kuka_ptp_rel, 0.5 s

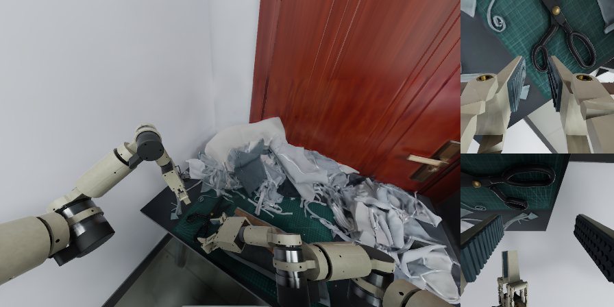R joints 147 -103 8 94 23 -68 39, 377 78 115, 36 65 -67, -87 49 0, 65. L joints -147 -101 137 -78 -40 109 4, 498 174 132, -1 -19 -98, -90 -42 9, 21. Base. Camera 121 -2 675, 77 0 -63, 0 -100 1

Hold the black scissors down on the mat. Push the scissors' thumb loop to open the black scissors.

END
